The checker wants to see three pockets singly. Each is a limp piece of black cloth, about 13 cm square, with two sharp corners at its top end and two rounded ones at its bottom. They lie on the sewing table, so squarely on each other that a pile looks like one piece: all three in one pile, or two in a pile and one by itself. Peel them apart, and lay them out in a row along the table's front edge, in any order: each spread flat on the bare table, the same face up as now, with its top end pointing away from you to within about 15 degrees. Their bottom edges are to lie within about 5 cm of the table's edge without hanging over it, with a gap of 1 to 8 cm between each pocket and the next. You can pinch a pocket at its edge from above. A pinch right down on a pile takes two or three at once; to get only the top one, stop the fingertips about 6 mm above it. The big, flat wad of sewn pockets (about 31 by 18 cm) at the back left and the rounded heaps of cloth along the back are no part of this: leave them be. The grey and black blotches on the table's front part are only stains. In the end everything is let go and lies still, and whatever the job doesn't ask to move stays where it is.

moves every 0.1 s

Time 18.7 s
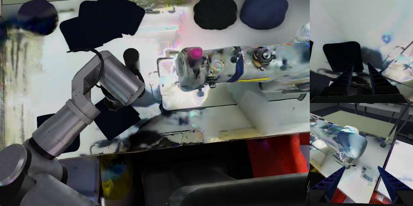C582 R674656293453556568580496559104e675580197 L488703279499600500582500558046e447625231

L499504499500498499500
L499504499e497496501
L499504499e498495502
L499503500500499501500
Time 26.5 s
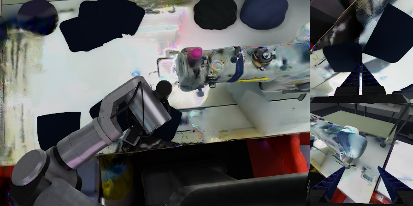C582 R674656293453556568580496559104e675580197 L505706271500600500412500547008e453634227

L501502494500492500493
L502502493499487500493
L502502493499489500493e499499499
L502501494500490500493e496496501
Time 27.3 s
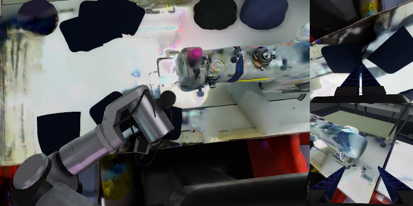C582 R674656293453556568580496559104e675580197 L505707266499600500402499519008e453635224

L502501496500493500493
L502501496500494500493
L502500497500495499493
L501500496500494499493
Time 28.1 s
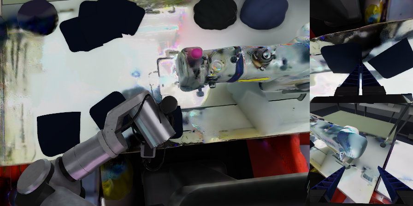C582 R674656293453556568580496559104e675580197 L506707264500600500400500504008e454637221

L502500496500495500494e509511489
L501500496500494499494
L501501496500494499494
L501501497500494500494
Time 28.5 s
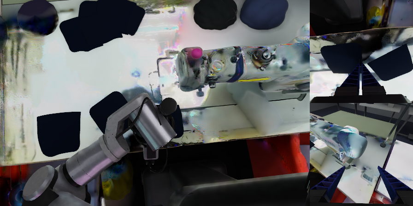C582 R674656293453556568580496559104e675580197 L506707262500600500400500494008e456641217

L502500497499495500494e511510491
L502500498e509509492
hold
hold
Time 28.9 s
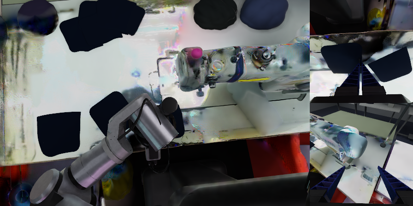C582 R674656293453556568580496559104e675580197 L506707261500600499400500491008e459643215

hold
L500500500500500500540
L500500500500500500540
L500499500500500500529
L500498500500500500509e506505494
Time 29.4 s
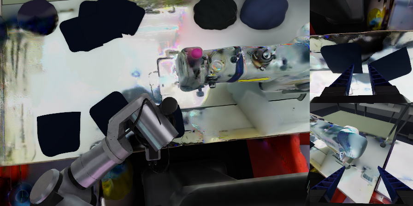C582 R674656293453556568580496559104e675580197 L506707261500600499400500491046e458642216

L491477499e498499495
L481457498
L475449501
L476449502
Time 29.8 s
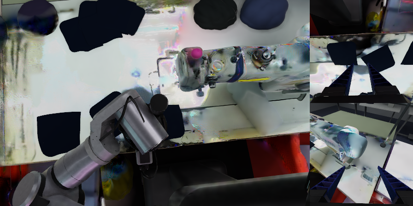C582 R674656293453556568580496559104e675580197 L500693259501600498400500490046e453638217

L485469504
L495491504
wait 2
Le499499499
L499500500500502500500e499499499
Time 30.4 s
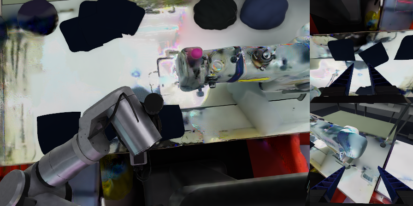C582 R674656293453556568580496559104e675580197 L496685260500600499400500492046e447631219

L499501500500504500500e498498499
L499502499500506500500e498498499
L499503499499508500500e498498499
L498503499499509500500e497497499
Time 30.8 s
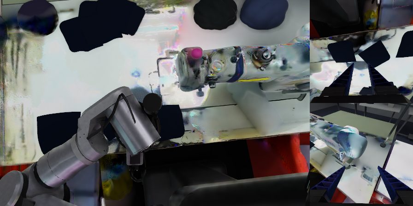C582 R674656293453556568580496559104e675580197 L496686260500600499400500501046e447630219

L497503500499511500500e497496499
L497504499499513500500e497496499
L496505499499514500500e496495499
L496506499499515501500e496495499
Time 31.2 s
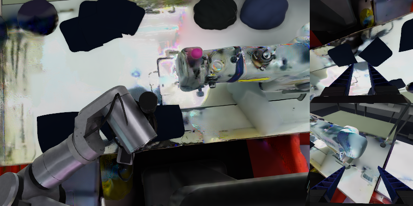C582 R674656293453556568580496559104e675580197 L495688260500600498402500521046e445628218

L495506499498516501500e496495499
L495505500499517500500e495494499
L495506500499518499500e495493497
L494507498498519500500e495494497
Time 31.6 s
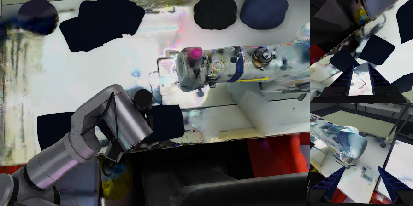C582 R674656293453556568580496559104e675580197 L493690260499600497410501543046e443626218

L493507498498519500500e495493498
L493506499499520499500e494492498
L493506499499521499500e494492497
L492507498499521500500e495493498
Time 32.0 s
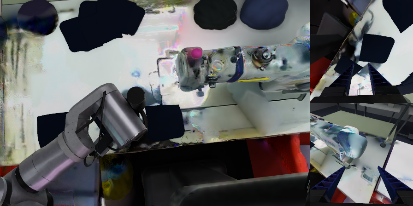C582 R674656293453556568580496559104e675580197 L490693260499600496430502572046e441623217

L492507499499521500500e495492498
L491507499499522499500e495491498
L491507499499522499500e494491497
L490507499499521499500e495491497
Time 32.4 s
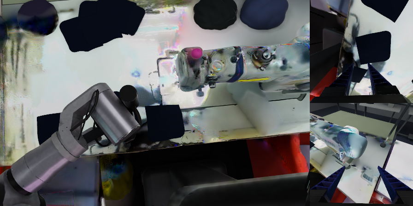C582 R674656293453556568580496559104e675580197 L487695259499600495458504591046e439619216

L490507499500522499500e495491497
L488506499500522499500e495491497
L489506498499522499500e495491497
L489506499500521499500e496491498
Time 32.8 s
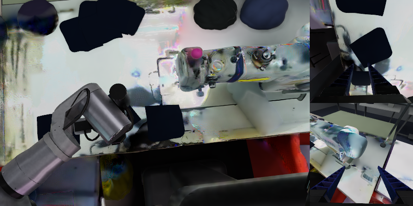C582 R674656293453556568580496559104e675580197 L483698259499600496491504600046e437616215

L488506500500521499500e496491498
L487506499500521499500e496491498
L488505499500520499500e496491498
L488504499500519499500e497492498
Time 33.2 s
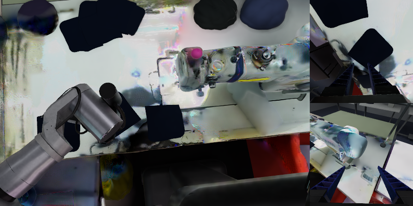C582 R674656293453556568580496559104e675580197 L478700259500600497523503597046e435612214

L488504500500519499500e497492498
L487504499500518500500e497492499
L488504500501517500500e497492498
L489503501501517499500e497492498
